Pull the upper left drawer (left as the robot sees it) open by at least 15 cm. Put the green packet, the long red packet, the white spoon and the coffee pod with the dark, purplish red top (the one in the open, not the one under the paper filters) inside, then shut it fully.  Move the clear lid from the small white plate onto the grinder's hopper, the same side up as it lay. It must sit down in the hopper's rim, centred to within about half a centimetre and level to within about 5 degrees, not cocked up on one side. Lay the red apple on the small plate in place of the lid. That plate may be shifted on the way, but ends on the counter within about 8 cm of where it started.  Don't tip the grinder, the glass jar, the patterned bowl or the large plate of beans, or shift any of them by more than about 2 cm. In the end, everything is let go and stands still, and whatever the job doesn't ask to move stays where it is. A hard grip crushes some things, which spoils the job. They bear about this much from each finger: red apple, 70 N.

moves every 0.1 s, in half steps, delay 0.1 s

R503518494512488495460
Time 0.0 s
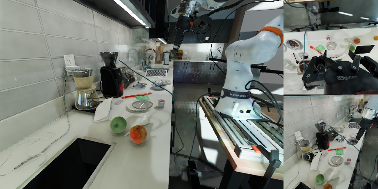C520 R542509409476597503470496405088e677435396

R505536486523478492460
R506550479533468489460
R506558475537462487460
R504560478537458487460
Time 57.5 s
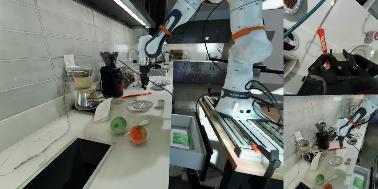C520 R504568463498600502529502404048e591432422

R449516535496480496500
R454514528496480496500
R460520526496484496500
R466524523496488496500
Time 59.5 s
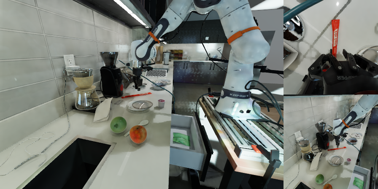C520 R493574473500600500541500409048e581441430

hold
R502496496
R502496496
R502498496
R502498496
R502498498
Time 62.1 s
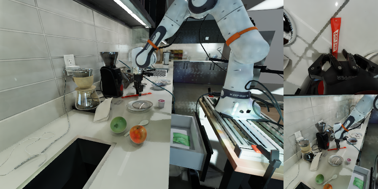C520 R496585472502600499541498409048e577446432

R481518514502500504460
R481518514502500504460
R485518511500500504465
R489516509500500502475
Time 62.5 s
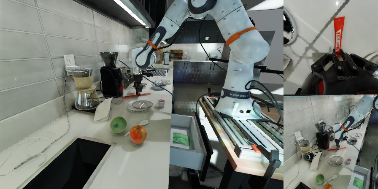C520 R494586473500600500541500409021e576447432

R495518507500500500479
R496518504500498500482
R498518502500498500482
R500518502500498500482
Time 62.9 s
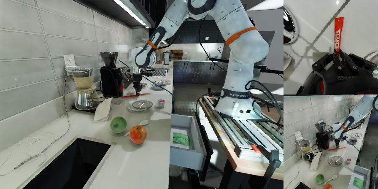C520 R493585474500600500541500409018e576447433

R500518502
R500518502
R500518502
R500518502
R500506502
R500494502
R502470500
R504444500
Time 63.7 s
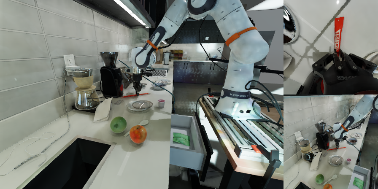C520 R493585474499600500541500409017e577446433

R508422497500500498484
R516404495500500496487
R519422492499500494494
R519446492
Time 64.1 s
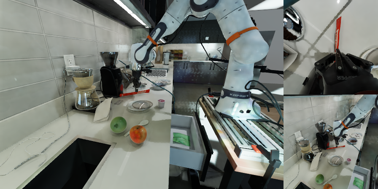C520 R491576475498600500541501409001e579444432

R521468492
R521484492
R521488492
R520488494
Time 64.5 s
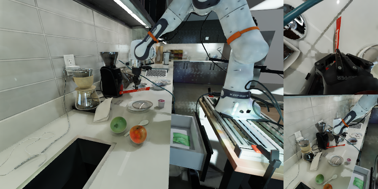C520 R492573474499600500541500409001e581442431

R518488494
R514486497
R510490497
R506492497
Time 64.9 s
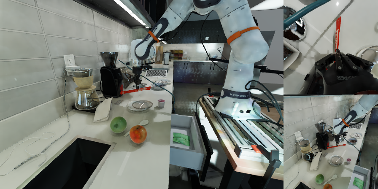C520 R493572474501600500542499409001e582441431

hold
hold
R498504500
R498504500
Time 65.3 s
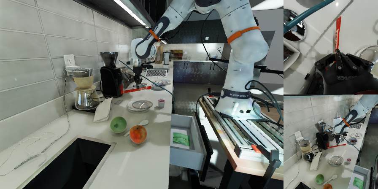C520 R494571473501600500541500409001e583440430

R496504502
R496502502
R496502502
R496502502
R496502502
R496502502
R496502502
R496502502
R496502502
R496502502
R496502502
R507478487500496502500
R520454472500494502500
R536452454500488502500
R555458441500484500500
R574470427500480500500
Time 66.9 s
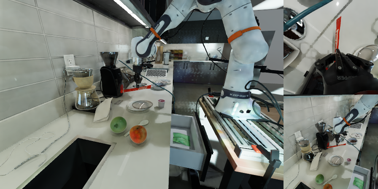C520 R495568470500600500543500410001e586437428

R583480422500478500500
R585486420500476500500
R585488420500476502500
R583488422502476504500
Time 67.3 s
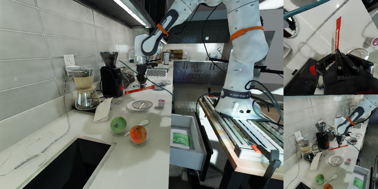C520 R505567457502600499553498415001e593431423

R583486422502476504500
R583486422502476504500
R583484422500476504500
R581484422500476504500
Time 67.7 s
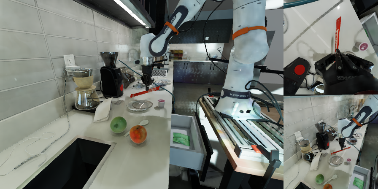C520 R514567447502600499560498420001e599427419

R579484420499476506500
R577486419497476506500
R577486419495478507500
R577486419495478507500
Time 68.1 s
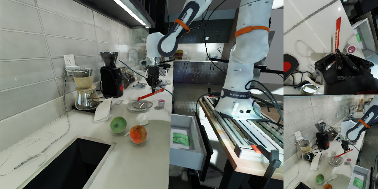C520 R524567436502600499569497427001e607424413

R577486421497478506500
R575488421497478508500
R575488421497478508500
R573488421495478509500
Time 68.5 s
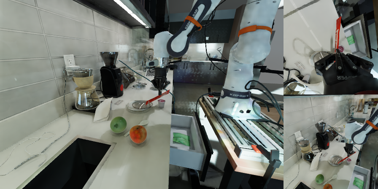C520 R533567424502600497576496435001e615422408

R573488423497478508500
R571488425497478508500
R571488425499478508500
R571490425499478506500
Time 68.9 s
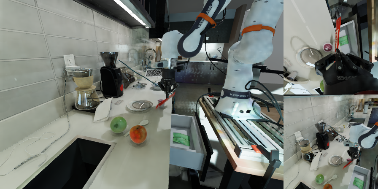C520 R544568411503600495583495444001e624420403

R571490425498478504500
R569490425498478502500
R570492427498478500500
R566500432500478496500
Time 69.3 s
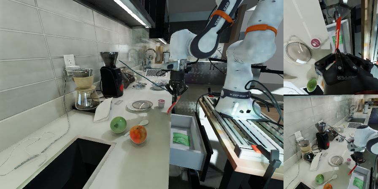C520 R552568402504600496588494452001e631420400

R563506438499478494500
R552522449499484492500
R544534456499490492500
R533554467497496494500
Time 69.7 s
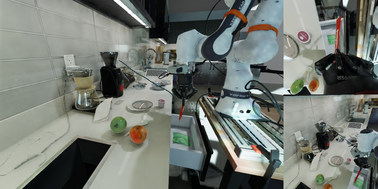C520 R560571394509600498592491462001e632420399

R521572472
R512590479496502502500
R506602483494504505500
R505608487497504506500
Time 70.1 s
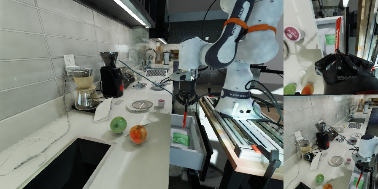C520 R562581392508600498593492463001e620421400

R505610489497504508500
R505612491501502508500
R506612495505502508500
R504608498507502505500
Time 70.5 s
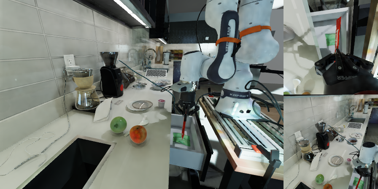C520 R563595391503600498593497462001e598428400

R498596498505502506500
R494582503504502504500
R493568507
R491556509
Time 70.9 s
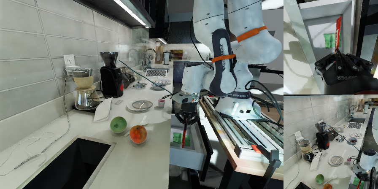C520 R563607390501600499593498462001e580438398

R491544509
R493536509
R495530509
R495526511
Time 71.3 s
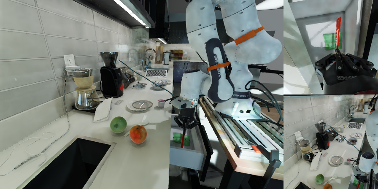C520 R563613390501600499592498462001e573445397

R497524510
R497522510
R497518510
R495512511
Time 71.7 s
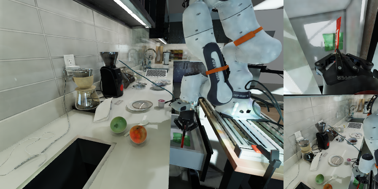C520 R563616389502600498592498462001e570448397

R495506513
R495502513504500504520
R497500512504500504520
R497500512504500504517
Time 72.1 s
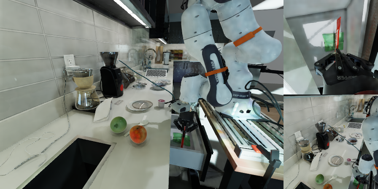C520 R562616390501600499592499462013e569449397

R501500510502500502507
R503500506
R502500504
R502500504
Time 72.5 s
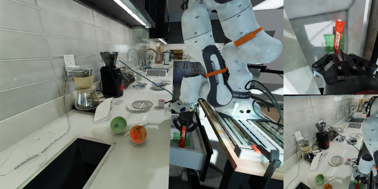C520 R562617391500600500592500462021e569449396

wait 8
R502486500
R506474497
R506436497500500498500
R504400498502500496500
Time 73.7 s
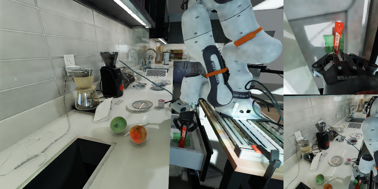C520 R563615391501600500592499461021e573445396

R502384498499500494500
R502380496
R504384500497500494500
R510394499497500494500
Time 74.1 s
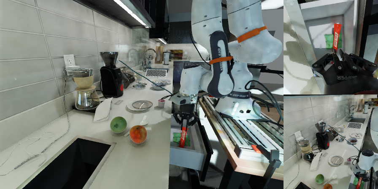C520 R562603390503600500592497461021e585435398

R510398501497500492500
R509400505499500492500
R505400508501500492500
R505400508501498492500
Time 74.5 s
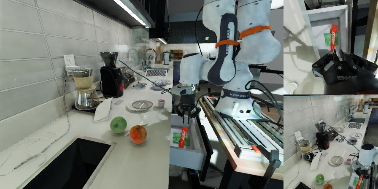C520 R563591390507600498592493461021e604425400

R490392501500498500500
R475384494499498508500
R463398487497502510500
R456416480497504510500
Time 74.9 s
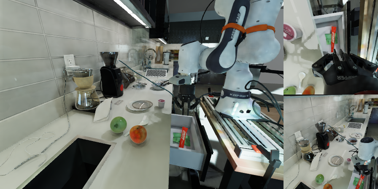C520 R559578390506600499591494459021e621421400

R445442471497508508507
R434460464495510507507
R424478457496512502509
R416488456496514498500
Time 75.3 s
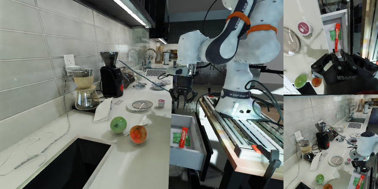C520 R550570387499600498589500455028e627420400

R409498454500514496506
R406504457499514494500
R402508457499514492505
R402508457497514492500
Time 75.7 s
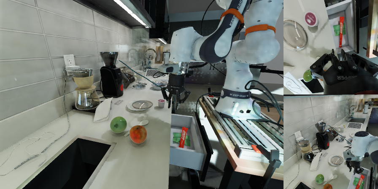C520 R538569382497600499586502449034e619421400

R400508457495514492500
R400508457491514495500
R402506457489514495500
R402506457489514495500
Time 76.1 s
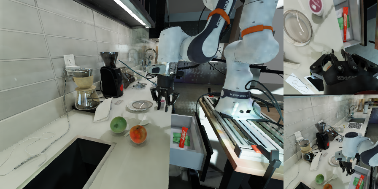C520 R524569377496600496582501443036e607424401

R404506457489514495500
R406506459487514495500
R429506468489510493500
R437506472489508493500
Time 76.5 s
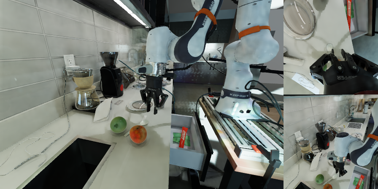C520 R511570373495600492578499437036e598427402

R445506471489508493500
R451502470489508495500
R457506470489508495500
R463508471491506495500
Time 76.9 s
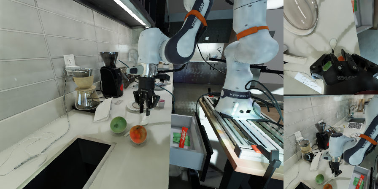C520 R504570371494599489576497435036e592430403

R470508475491504495500
R474508476491504495500
R476508478493504495500
R476508478493504495500
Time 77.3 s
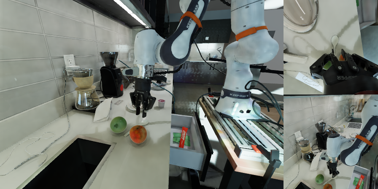C520 R500572370494599488574496433036e589432403

R476508478493502495500
R478506480493502495500
R484504481495502494500
R490502483495502494500
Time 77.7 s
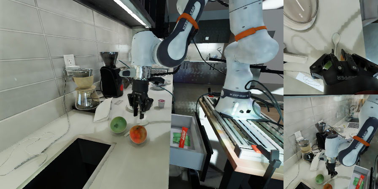C520 R498573368494599487574495432036e586433403

R495500484495500494500
R497498486495500494500
R497498486495500494500
R497496486495500494500
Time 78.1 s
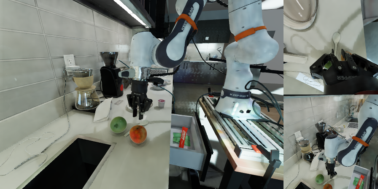C520 R497573368495599486573495432036e586434403

R497498488
R497498492
hold
hold
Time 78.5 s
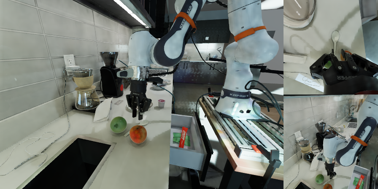C520 R497573366497599485572492431036e585434403

hold
hold
hold
hold
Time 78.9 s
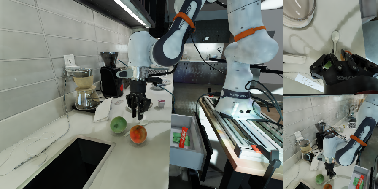C520 R497573367497599484573491432036e585434404

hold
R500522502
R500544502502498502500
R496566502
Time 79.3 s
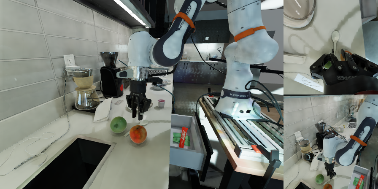C520 R498574366498599484573491432036e583435404

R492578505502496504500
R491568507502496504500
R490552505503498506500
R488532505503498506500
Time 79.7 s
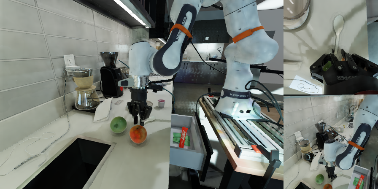C520 R499585367499599484574490433036e578439404

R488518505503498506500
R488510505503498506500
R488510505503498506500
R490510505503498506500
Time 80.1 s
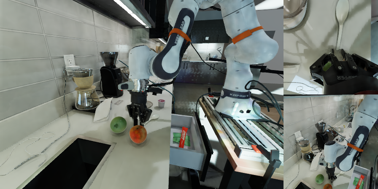C520 R498585366499599483574489433036e577440405

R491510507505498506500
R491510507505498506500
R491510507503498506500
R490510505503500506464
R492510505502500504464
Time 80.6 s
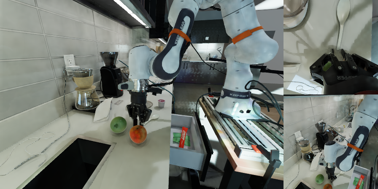C520 R497586367498599484575491434034e577440405

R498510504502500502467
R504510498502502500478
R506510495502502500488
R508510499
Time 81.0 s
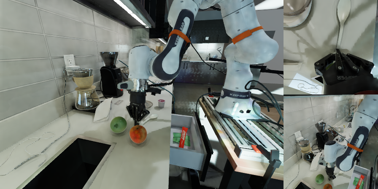C520 R496585367496599484575493434000e577440405

R508510499
R508510499
R508510499
R508510499
R508510499
R508510499
R508510499
R508504499
R508498499
R507496491
R506494483
R508466483
R509440485
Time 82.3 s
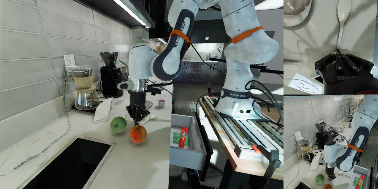C520 R496585366496599484575493435000e577440404

R511414491
R514394497
R518410502
R520434504500504496500
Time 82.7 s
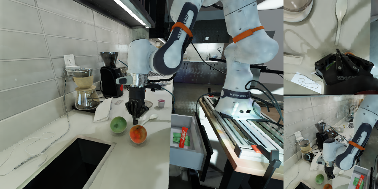C520 R495576365495599485576494435000e581437404

R524460504499504494500
R526478502499504494500
R526486502499504494500
R524484500500504496500
